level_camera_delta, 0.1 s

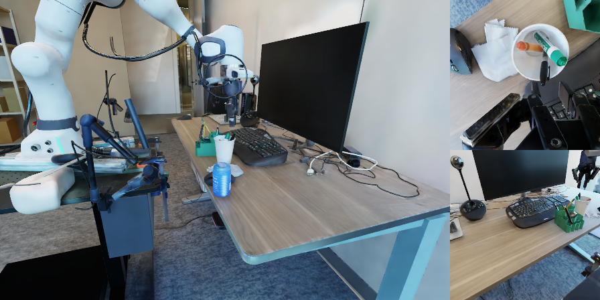R 34 202 888, 4 100 -2, 18 1 98, 31. Camera 372, 0 34 94, 100 -1 0

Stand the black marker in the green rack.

R508527496502530495499
